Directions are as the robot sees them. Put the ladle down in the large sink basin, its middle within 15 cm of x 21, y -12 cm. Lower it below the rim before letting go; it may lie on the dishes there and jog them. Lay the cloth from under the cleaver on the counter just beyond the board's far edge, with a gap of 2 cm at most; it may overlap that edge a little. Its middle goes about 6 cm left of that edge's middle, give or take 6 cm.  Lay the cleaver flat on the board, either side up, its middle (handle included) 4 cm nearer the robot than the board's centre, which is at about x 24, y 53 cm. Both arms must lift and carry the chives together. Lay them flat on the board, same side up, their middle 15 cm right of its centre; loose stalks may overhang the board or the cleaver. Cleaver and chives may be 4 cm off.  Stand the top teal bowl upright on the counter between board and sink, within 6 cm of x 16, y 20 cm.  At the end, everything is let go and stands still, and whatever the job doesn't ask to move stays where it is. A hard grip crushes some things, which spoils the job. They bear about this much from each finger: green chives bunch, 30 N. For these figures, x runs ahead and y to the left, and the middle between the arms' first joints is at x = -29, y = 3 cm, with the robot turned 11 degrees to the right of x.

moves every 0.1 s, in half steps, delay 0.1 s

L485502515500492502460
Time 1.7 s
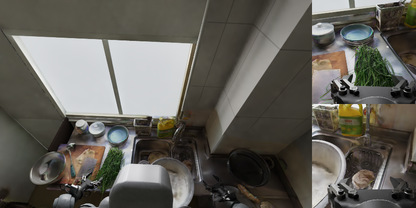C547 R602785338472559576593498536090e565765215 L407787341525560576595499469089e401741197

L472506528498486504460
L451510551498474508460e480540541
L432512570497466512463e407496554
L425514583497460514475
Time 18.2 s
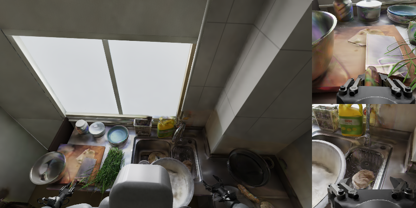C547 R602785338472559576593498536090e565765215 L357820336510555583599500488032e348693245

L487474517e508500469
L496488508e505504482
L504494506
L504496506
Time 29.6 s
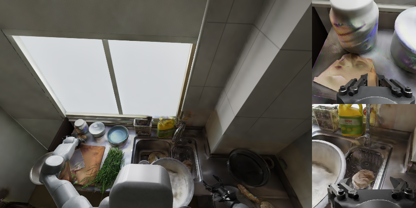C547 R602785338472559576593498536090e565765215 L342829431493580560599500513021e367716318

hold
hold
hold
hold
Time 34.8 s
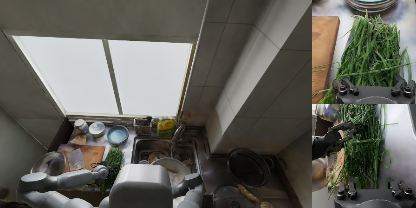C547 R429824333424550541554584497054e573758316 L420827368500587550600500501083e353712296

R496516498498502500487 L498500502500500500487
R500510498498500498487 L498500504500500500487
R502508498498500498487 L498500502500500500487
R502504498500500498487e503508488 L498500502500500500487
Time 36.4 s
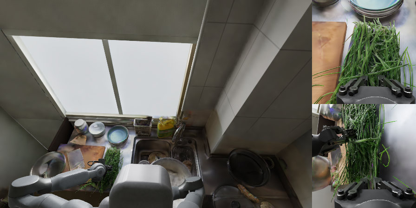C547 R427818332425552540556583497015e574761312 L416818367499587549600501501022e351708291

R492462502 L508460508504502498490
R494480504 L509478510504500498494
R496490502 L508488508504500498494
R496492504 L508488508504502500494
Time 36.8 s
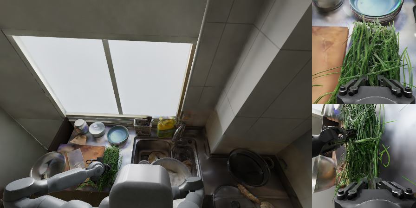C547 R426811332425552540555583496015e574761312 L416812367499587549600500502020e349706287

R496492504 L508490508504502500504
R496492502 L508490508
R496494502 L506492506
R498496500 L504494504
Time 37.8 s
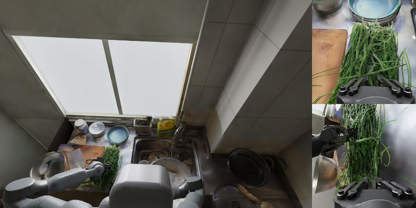C547 R426810332424551541555584497015e573761313 L417810368500586550600500501020e349705287

R475498512500494500500 L462498508500488500500
R459498522502492502500 L431498516500480500500
R448498531502488502500e465504516 L413496519500476500500
R446502541502488500500 L409498527500474502500
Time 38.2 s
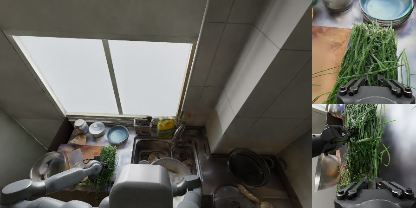C547 R420809334422550537554584501015e570760315 L408810369495587549599499510021e348704284

R451504551500490500500 L414500535500474502500
R458508561502490500500 L420504541500474500500
R462510568502492500500 L423506547502472500500
R466516576502492500500 L429510552502472502500
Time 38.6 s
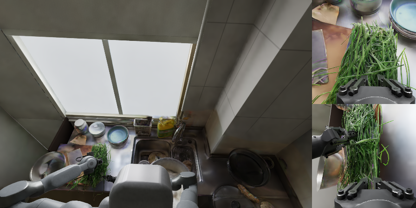C547 R411809342418549530553585506015e564760319 L394810375488587548597500526021e348703282

R469518580502490500500 L431512556500474502500
R476522574502492500500 L443518550500478502500e510524525
R480528565502496500504 L448522541502480502500e509526519
R490540535 L471536518500488500500
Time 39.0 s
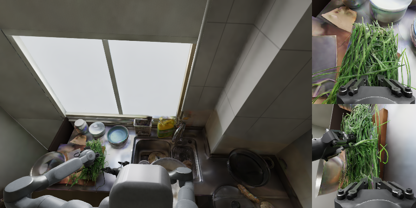C547 R403812357416548524551585511014e557757324 L381813386478586545590500543021e350707288

R499546514 L484542505
R502544502 L494540496
R504540498 L495536490
R504526496498500498522 L495522490496500500540
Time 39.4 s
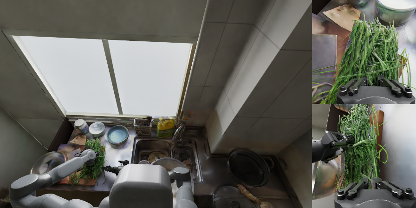C547 R402818361415547525551585512014e554758324 L378819389477586546589499546021e351710291

R504516496498500498522 L495514490498500500540
R502508498498500498515 L496510492498500500529
R504508500 L497510488496500500510
R504508502 L497510488
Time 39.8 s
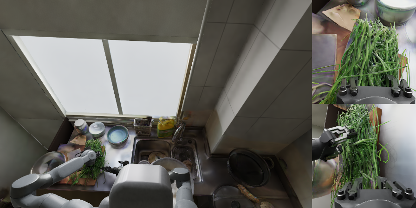C547 R402820360416548524551585511034e553758324 L378820389477586546589499546059e351710292

R506508504 L497510490
R504506502 L498508492
R504504502 L500506494
R502504502 L500504496
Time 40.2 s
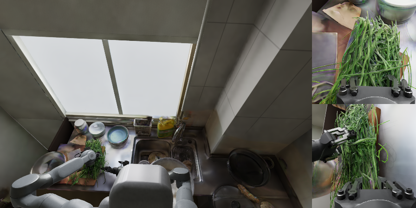C547 R402821360416548524552585511035e553758324 L378821388477586545589500546059e351710292

hold
hold
hold
hold
R516498503 L504484492
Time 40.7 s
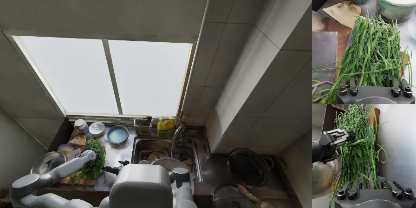C547 R402821361416549524552585511035e554758324 L378822388477586544589500546059e351710291

R535496508 L509466483
R563484516 L518434473
R579474521 L526412464
R593448518 L543416489505492484460
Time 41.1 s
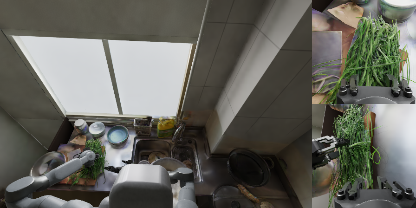C547 R411819361416549523552585511035e561756324 L379814382476587543588501547059e350707287

R597428512 L557432515508486467460
R599418510 L549458547512480461463
R603420508504498498500 L542484564511478457482
R609430506506496494540 L538498572509476457493
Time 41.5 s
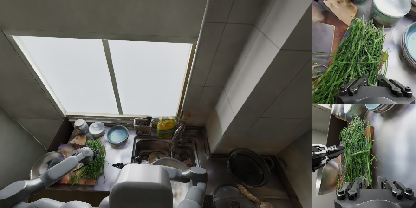C547 R426808363416549523552585510035e577749322 L389804384489589544582482555019e348704282

R613434505506496494540 L532500570507476457500
R616444501507494490540 L534500570507476457500e509530519
R622452499509492485525 L530500570507474457500e509536517
R622454497509490485513 L534502568510476459500
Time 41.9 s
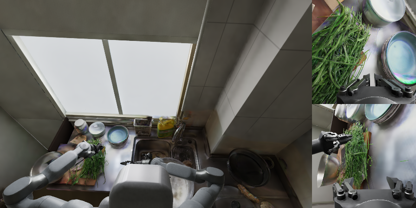C547 R451795361418554520557581517080e598735316 L400804399513586550558452566012e350709288

R622458499509490485505 L530504566508478461500
R610462501509492487500 L523518555504484474500
R600464502509494489500e555430449 L511528549503490486500e519548523
R574472502508496492500e540442462 L508532538502494494500e521552517
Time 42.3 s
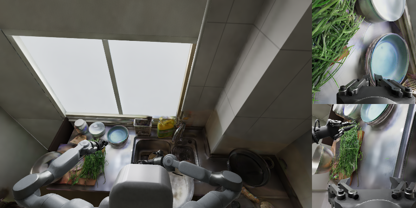C547 R473787359422560516562574526089e612721306 L407807411526579556536438570012e353715293

R556480501506498492500 L502534532
R526488498 L499518520
R510496501 L497502510
L494494504
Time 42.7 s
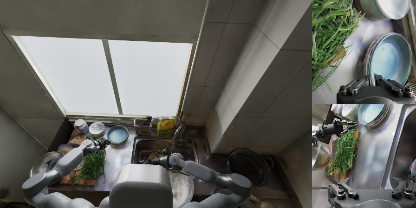C547 R482784359424563516565571529089e617714301 L409813416527578556533438571012e356722296

L496494504
L498496504
L500496502
hold
L498508508
L497520512
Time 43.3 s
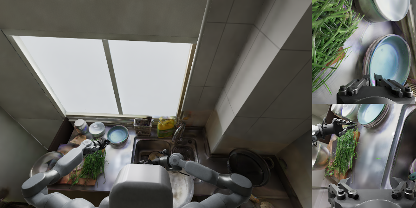C547 R482784359424563516565571529089e617714301 L408812416526578557533437571012e356723297

L501526512
L503526510e514538501
L507524510e516542499
L507522512
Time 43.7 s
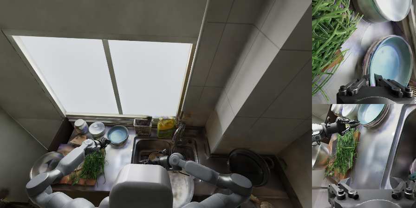C547 R482784359424563516565571529089e617714301 L408816419526578557533437570012e359727298

L503522512
L505522512
L502514506500500500488e512530497
L500506500500500500488e509528489
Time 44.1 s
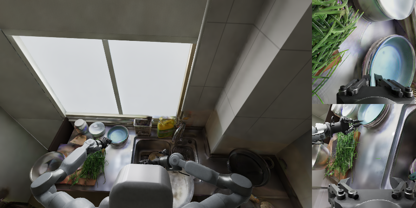C547 R482784359424563516565571529089e617714301 L409820422526578557533437570009e361731300

L500502500500500498495
hold
hold
hold
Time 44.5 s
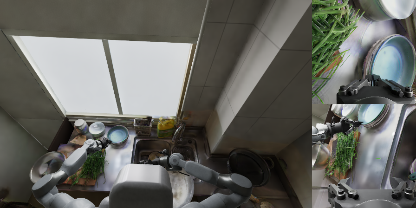C547 R482784359424563516565571529089e617714301 L409820422527578557533437570005e362734298

L500482498
L498462494
L498438494
L500424498e489498477
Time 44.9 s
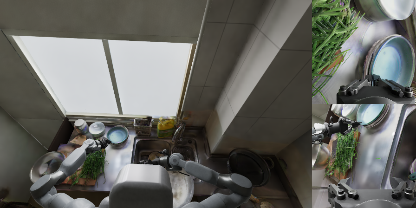C547 R482784359424563516565571529089e617714301 L408817420526579556533439571005e361733297

L504426502e493506476
L504438500
L502464500
L502482504
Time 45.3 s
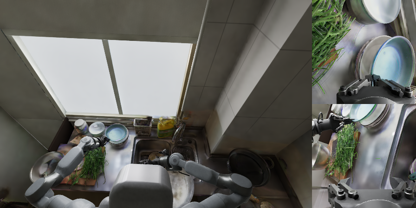C547 R482784359424563516565571529089e617714301 L408806419526578556533438571005e359732294

L504490504
L504490504
L502490504
L502490504
L502492504
L500494502
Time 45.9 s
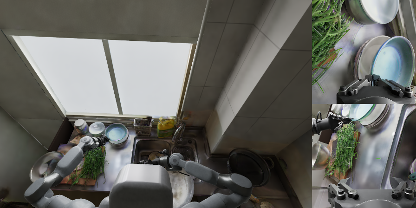C547 R482784359424563516565571529089e617714301 L408805419527578556533438571005e359731294

L500496502
hold
hold
hold
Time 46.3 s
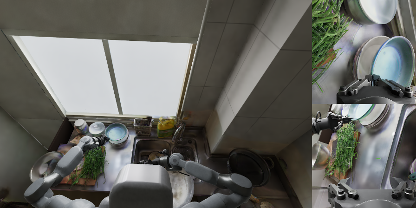C547 R482784359424563516565571529089e617714301 L408804419527578557533437570005e358731293

hold
L505500482
L510502461
L518506429
L526506406500500500497e474486429
L533506384502502498497e471476416
